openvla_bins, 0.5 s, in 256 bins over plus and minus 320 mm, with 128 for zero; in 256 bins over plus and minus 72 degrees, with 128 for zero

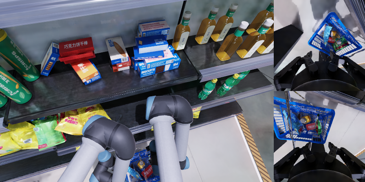R 164 543 1143, 17 68 71, 88 -43 21, 68. L -102 612 1109, 37 70 60, 55 -69 47, 68. Camera 1631, 0 -53 -85

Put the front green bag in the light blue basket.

done
